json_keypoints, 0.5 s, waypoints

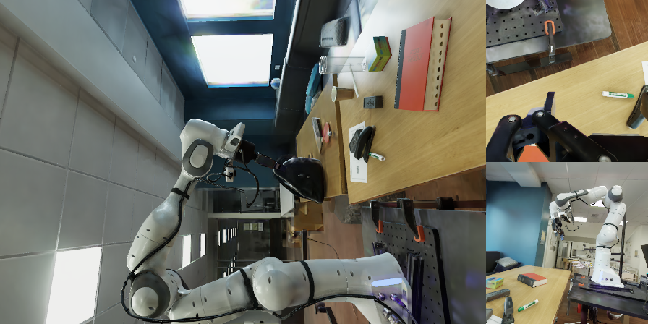R 335 91 413, -36 24 -90, 26 95 15, 88. Camera 208 -823 499, 16 99 5, 0 5 -100
{"arm": {"points": [377.6, 61.8, 520.8, 320.6, 39.4, 404.4, 348.8, 142.2, 420.8]}}

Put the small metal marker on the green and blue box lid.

{"arm": {"points": [385.0, 96.6, 479.5, 340.7, 79.3, 363.5, 345.7, 150.7, 373.4]}}
